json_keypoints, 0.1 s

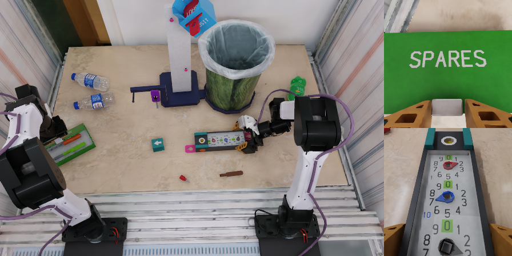R 314 -176 23, -5 85 -52, 100 5 -1, 68. L 286 451 112, 16 12 -98, 53 -85 -2, 24. Camera -168 -5 967, 49 0 -87, -2 -100 -1
{"right": {"points": [320.0, -278.4, 84.9, 270.5, -178.0, 23.2, 358.4, -173.8, 22.2]}, "left": {"points": [267.0, 437.2, 229.8, 297.6, 432.7, 111.7, 274.1, 470.2, 112.5]}}

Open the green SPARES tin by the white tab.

{"right": {"points": [321.6, -278.0, 83.1, 294.8, -177.2, 19.3, 341.6, -175.0, 20.3]}, "left": {"points": [300.3, 458.6, 246.4, 324.9, 449.7, 127.5, 303.8, 485.4, 127.6]}}
